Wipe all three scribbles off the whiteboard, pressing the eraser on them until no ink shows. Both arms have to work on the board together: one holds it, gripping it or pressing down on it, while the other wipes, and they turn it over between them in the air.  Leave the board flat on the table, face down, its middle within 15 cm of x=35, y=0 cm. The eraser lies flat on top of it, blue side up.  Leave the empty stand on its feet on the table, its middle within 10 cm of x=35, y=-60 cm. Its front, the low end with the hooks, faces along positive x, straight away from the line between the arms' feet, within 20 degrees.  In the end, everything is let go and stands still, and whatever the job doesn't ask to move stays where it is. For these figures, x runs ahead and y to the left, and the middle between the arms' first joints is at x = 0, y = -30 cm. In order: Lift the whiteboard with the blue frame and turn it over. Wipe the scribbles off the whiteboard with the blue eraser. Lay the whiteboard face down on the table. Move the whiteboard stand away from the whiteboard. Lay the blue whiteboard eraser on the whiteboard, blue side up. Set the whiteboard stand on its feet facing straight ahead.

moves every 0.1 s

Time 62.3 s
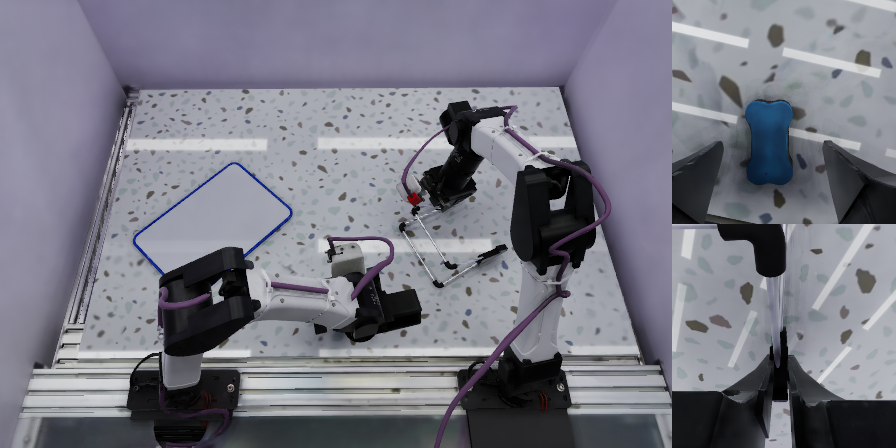C560 R561732392479598494456496590013 L505738337486578562597499523081

R500524486492500501490 L495511501
R501523487493500501490 L495509501
R501522488493500501490 L496507501
R501520489494500501490 L496506501
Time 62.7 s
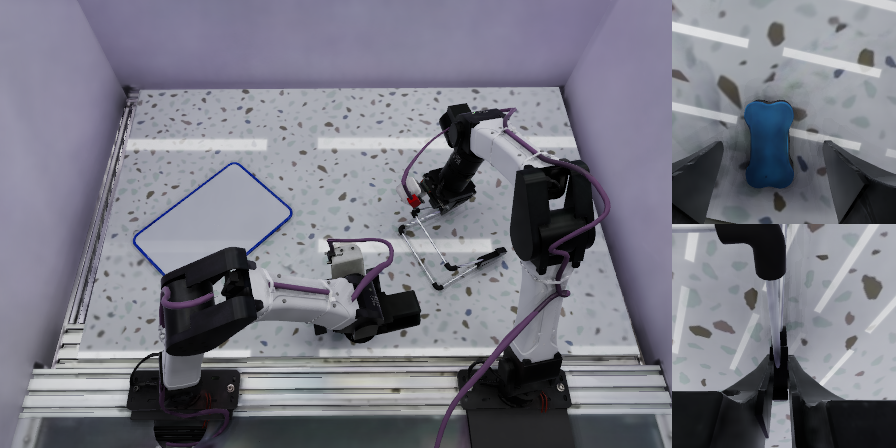C560 R560734391478597492456497590013 L505739337486578562597499523081

R501519490494500500490 L495506501
R501518490494500500490 L495506501
R501518490494500500490 L495506501
R501518490494500500490 L495505501501502502500
R501518490494500500490 L495505501501502502500
R501518490495500500490 L496504501
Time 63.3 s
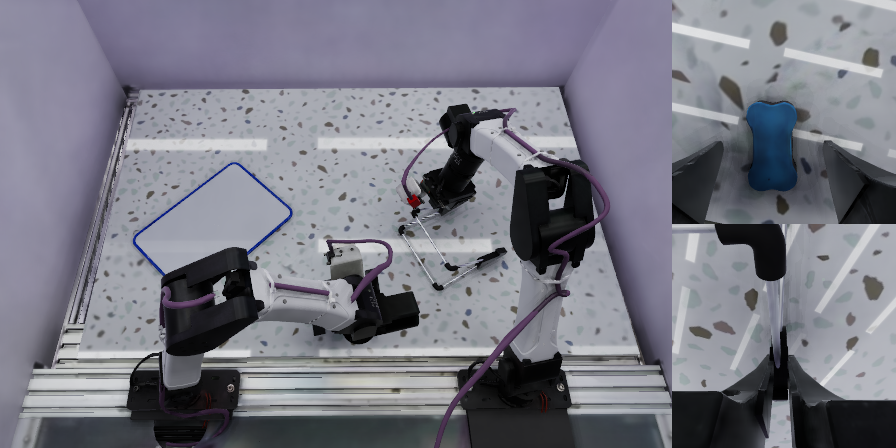C560 R561734391478597492456498590013 L504740337486577562597499523081

R501517491495500500490 L498502502
R501514492496500501490 L498502501
R500510495497500501490 L497502501
R500510495497500501490 L497502501
